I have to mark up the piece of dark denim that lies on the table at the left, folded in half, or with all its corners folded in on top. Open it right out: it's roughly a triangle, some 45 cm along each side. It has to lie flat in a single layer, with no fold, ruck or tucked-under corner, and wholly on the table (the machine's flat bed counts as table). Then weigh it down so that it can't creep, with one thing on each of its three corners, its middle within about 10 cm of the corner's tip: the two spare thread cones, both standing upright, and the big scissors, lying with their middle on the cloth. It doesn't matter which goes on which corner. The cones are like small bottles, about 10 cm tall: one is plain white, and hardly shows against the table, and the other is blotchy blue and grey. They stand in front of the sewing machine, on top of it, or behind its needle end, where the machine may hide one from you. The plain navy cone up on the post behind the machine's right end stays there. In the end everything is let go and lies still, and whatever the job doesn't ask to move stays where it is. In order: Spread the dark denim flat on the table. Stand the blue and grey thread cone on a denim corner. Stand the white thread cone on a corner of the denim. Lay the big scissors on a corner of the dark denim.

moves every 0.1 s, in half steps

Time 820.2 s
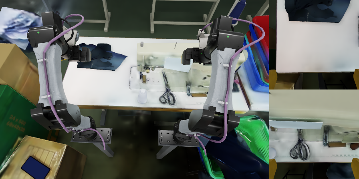C560 R568636366503588548600499496093 L428635372502589546600500495093

L508516523500498500494
L516534548500496500494
L523548569500494500500
L517538566502492500500
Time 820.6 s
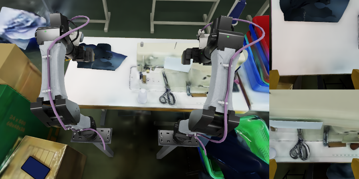C560 R568636366503588548600499496093 L431641377503590543600499494087

L514532571506488501493
L514530575508488501493
L519540582508488501500
L515536568506490501500
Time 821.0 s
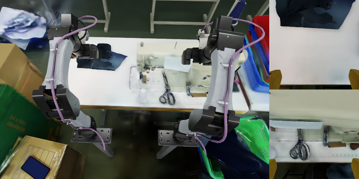C560 R568636366503588548600499496093 L434648386502590543600499497081

L516534570506488501494
L518532574508488501494
L522540584508488501500
L518532570508490501500
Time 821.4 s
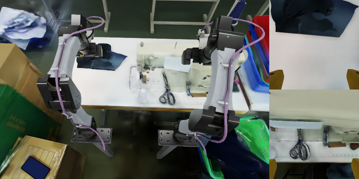C560 R568636366503588548600499496093 L437655396500591542600500501075

L518532570508490501493
L518534572508488501494
L524542583506488501500
L520530572506490501500
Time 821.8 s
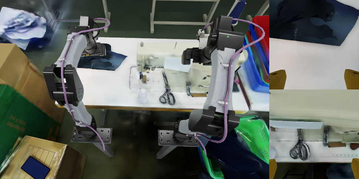C560 R568636366503588548600499496093 L440664404498592540600500504069

L519522576510490500493
L519512580514490500493
L525518591514490500500
L523518577512490500500
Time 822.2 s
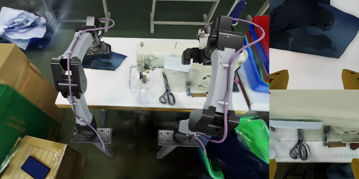C560 R568636366503588548600499496093 L443670414497591541600500507063

L522522575510490500494
L523522577510490500494
L525526589510490500500
L522522573510490500500
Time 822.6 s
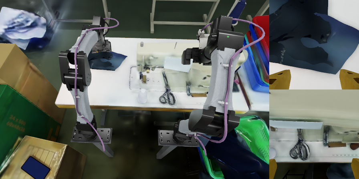C560 R568636366503588548600499496093 L446677424496591541600500510057

L522526571508490501494
L524528573508490501494
L526530585508490501500
L523528569506490501500
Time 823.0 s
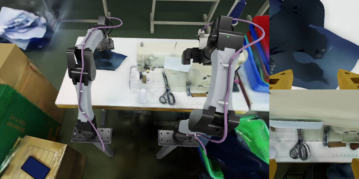C560 R568636366503588548600499496093 L449683434494591542599500513052

L522526557504492501493
L518520546504492501493
L515518542504492501500
L513522532500492502500
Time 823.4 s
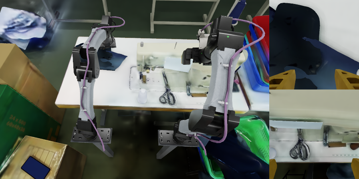C560 R568636366503588548600499496093 L452686442494589544599500515045

L512522526498494502500
L511518520498494502500
L510518513496496503500
L510518509494496503500
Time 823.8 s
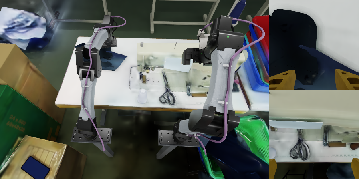C560 R568636366503588548600499496093 L453688446493589546599499517045

L508518509494496503500
L509520507494496503500
L506520501494496503500
L508516497494496503500
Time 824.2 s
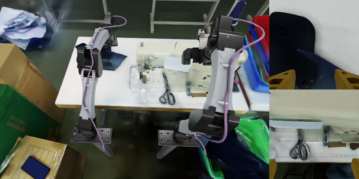C560 R568636366503588548600499496093 L453689448493589545599499517045

L505514495494496503500
L505510495496496503500
L505510495496496503500
L505510495494498503500
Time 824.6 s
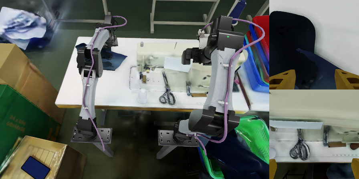C560 R568636366503588548600499496093 L454690448492589545598499518045

L505510495
L501510496
L499506494
hold
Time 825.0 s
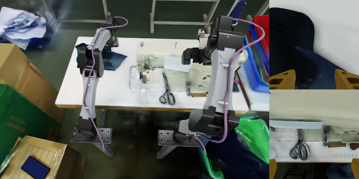C560 R568636366503588548600499496093 L454691447491590543598501518045

hold
hold
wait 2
L496516523504500499500
L490532538506500501500
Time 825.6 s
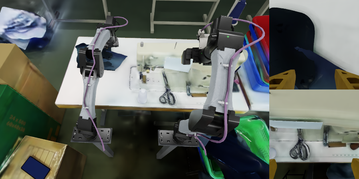C560 R568636366503588548600499496093 L454692448491590543598501518045

L487542547508502501500
L485538543508502501500
L490524536510502500500
L491510534514502500500
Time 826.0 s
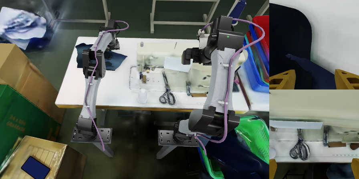C560 R568636366503588548600499496093 L455700451491591541598502518045

L490504528514502500500
L488512524512502500500
L486514516508502501500
L487510518508502501500
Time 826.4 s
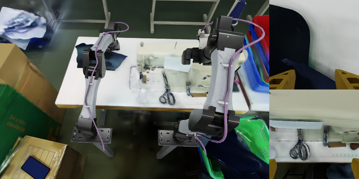C560 R568636366503588548600499496093 L455703452491590543598501518045

L489508518510502500500
L488514516508502501500
L488514512506502501500
L488506512506502501500
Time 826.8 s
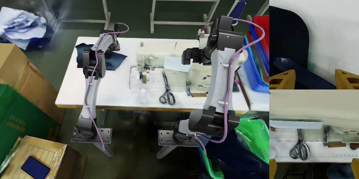C560 R568636366503588548600499496093 L455704452491589544598501519045

L487504510506502501500
L487504510506502501500
L487504510
L487502508
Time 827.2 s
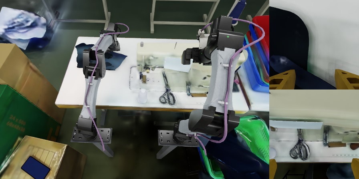C560 R568636366503588548600499496093 L455705453491589545598501519045

L489500506
L490500504
L490500502
L490500500
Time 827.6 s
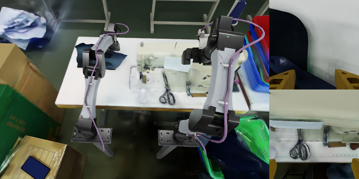C560 R568636366503588548600499496093 L454705454491588547598501518045

L491500497
L493498497
L493500495
L495500495
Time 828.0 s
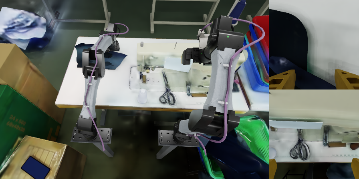C560 R568636366503588548600499496093 L454705454491587548599500517045

L495500495
L495500495
L495500495
L497500494
L497500494
L497500494
L497500494
L497500496
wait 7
L497504496
L495510497
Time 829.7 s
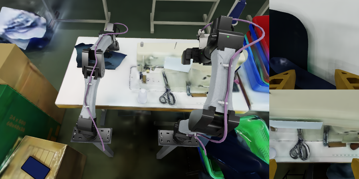C560 R568636366503588548600499496093 L454705454492587548598500517045

L495510497498500500460
L495510497498500500460
L510508500500504498476
L528512499499506496491
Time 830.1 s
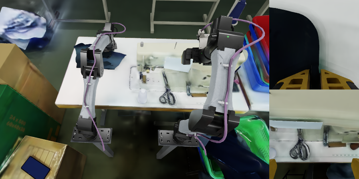C560 R568636366503588548600499496093 L449704454489588547598502520009

L530512499499508496491
L528512499499506496491
L522512500
L520512501
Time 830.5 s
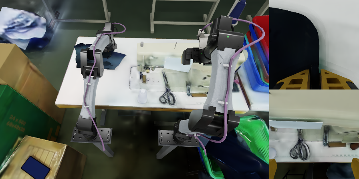C560 R568636366503588548600499496093 L449704454489588547598502520009

L518512499
L518512499
L518512497
L516512499
L516510499
L516510497
L516510497
L514510498
L514510498
L514510498
L512510498
L512510498
L512510498
L512510498
L512510498
L512510498
L510510498
L510510498
L510510498
L510510498
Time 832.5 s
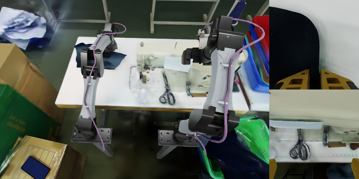C560 R568637366503588548600499496093 L450705454489587547598502520009

L504464499508504499491
L500418500516504497491
L499372496526504498491
L498330498536502496491
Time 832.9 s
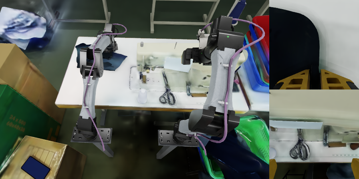C560 R568636366503588548600499496093 L452704451492588547599501517009

L488334512538498498491
L479344532540494499491
L475324531546492498491
L474340529542492499491
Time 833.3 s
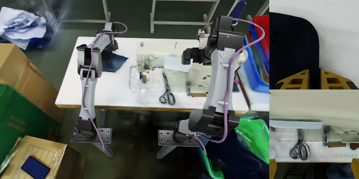C560 R568637366503588548600499496093 L454698447494587548599499515009

L475340532542492499491
L472346541543492501491
L472362541541492501491
L474322529549492500491
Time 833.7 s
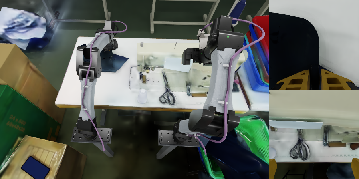C560 R568637366503588548600499496093 L454694447494586550599498515009

L472322529549492500491
L475332531546492498491
L476362536540492499491
L477358510540494499491
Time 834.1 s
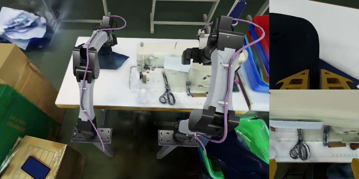C560 R568637366503588548600499496093 L454684446495582557599496515009

L479332483547496500491
L477332485547496500491
L477340508545494501491
L479358506551494500491
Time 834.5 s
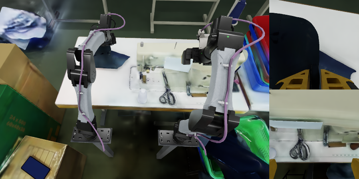C560 R568637366503588548600499496093 L454674440496579562599494513009

L479376481553494500491
L479372461555496499491
L477360483555494499491
L477372496557494499491
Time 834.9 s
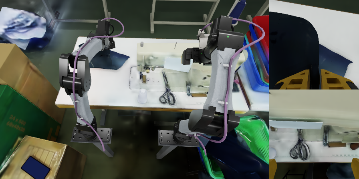C560 R568637366503588548600499496093 L453671430498573568599492511009

L480398499553494500491
L481408495549494500491
L478400502548492498491
L479400506546492498491
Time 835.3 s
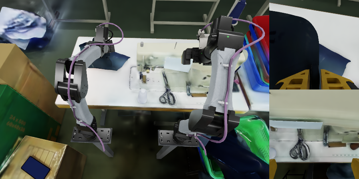C560 R568637366503588548600499496093 L453670426500567574599490509009

L479408506540492499491
L481414507536492500491
L481416507536492500491
L480418503535492500491
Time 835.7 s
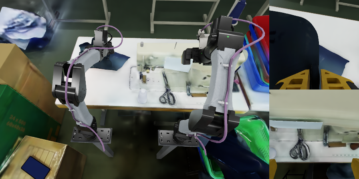C560 R568637366503588548600499496093 L453670423500563577599489509009

L480420501535492500491
L481416509533492501491
L482416515533492501491
L483416519531492501491
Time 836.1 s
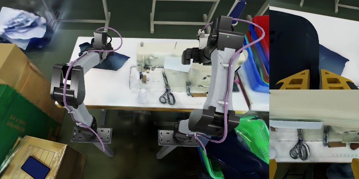C560 R568637366503588548600499496093 L453670422501562579599488508009

L483418519529492501491
L483418517529492501491
L483418517529492501491
L484424517527492502491
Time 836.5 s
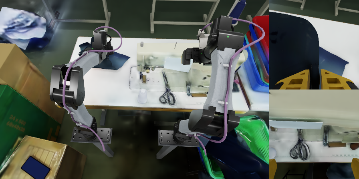C560 R568637366503588548600499496093 L452667422499559581599488509009

L486438516522494500491
L490452516518496501491
L494464513514498500491
L495474509510500498491
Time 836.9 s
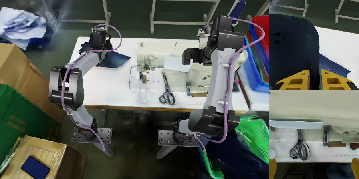C560 R568637366503588548600499496093 L451662423498553585599488510009

L497482507
L499488504
L500494502
L502496502
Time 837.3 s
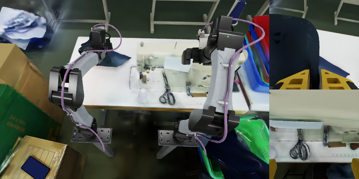C560 R568637366503588548600499496093 L451660424498551586599488510009

hold
hold
hold
hold
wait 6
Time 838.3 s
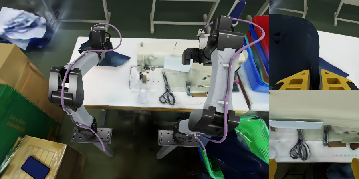C560 R568637366503588548600499496093 L451660424498551586599488510009

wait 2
L499514472496500501491
L497526446
L496540426492502501491
L495566420486502502491
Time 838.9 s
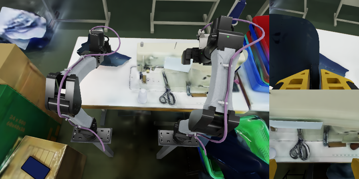C560 R568637366503588548600499496093 L450659417498550587599487509009

L496584426480502503491
L501590431478502504491
L502600435472502505491
L504606439468502505491
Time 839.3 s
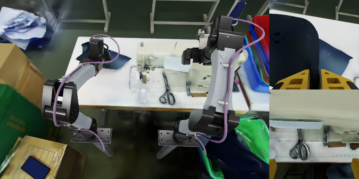C560 R568637366503588548600499496093 L449666409498554584599489509009

L502612441466502504491
L499630441457502507491
L494644440449500508491
L491634447449498508491
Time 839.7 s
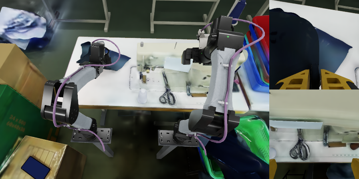C560 R568637366503588548600499496093 L450672406500559580599489508009

L491656447441498510491
L490644449445498509491
L490642449445498509491
L490632451447498509491
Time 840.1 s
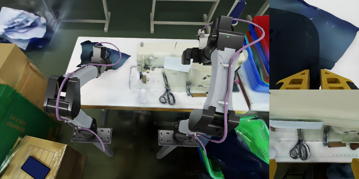C560 R568637366503588548600499496093 L450683404499569572599493509009

L493616455453500508491
L495608458455500507491
L496598460457500507491
L496594464459500507491
